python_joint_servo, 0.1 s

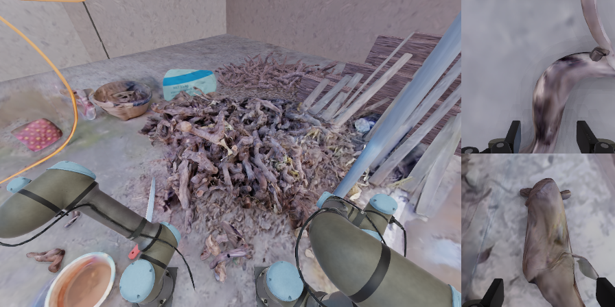R joints -133 -91 -130 -41 81 24, 197 -691 202, 0 -24 -97, -93 -35 9, 87. L joints -18 -131 -83 -58 83 -165, 374 867 108, 8 -8 -99, -83 54 -12, 56. Camera -114 -67 1073, 70 0 -71, 0 -100 0
right.servo_j([-2.329, -1.584, -2.272, -0.708, 1.418, 0.421])
right.gripper.move(0.087)
left.servo_j([-0.318, -2.292, -1.448, -1.006, 1.445, -2.879])
left.gripper.move(0.056)

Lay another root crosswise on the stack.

right.servo_j([-2.344, -1.688, -2.249, -0.636, 1.408, 0.439])
left.servo_j([-0.320, -2.316, -1.460, -0.973, 1.445, -2.882])
